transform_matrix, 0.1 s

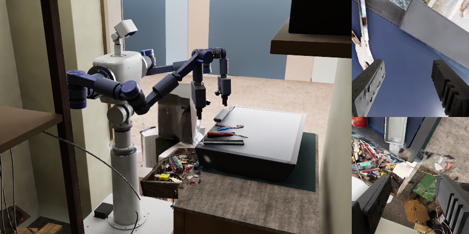R 537 -225 271, 4 2 -100, 43 -90 0, 36. L 575 166 217, 9 -7 -99, -42 90 -10, 38. Camera 953 -1676 813, -32 88 -34, 94 34 0
right matrix: 0.902 0.429 0.045 0.537 0.428 -0.903 0.024 -0.225 0.051 -0.002 -0.999 0.271; gripper: 0.036
left matrix: -0.905 -0.415 0.090 0.575 -0.422 0.904 -0.074 0.166 -0.050 -0.105 -0.993 0.217; gripper: 0.038

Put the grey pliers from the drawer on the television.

done
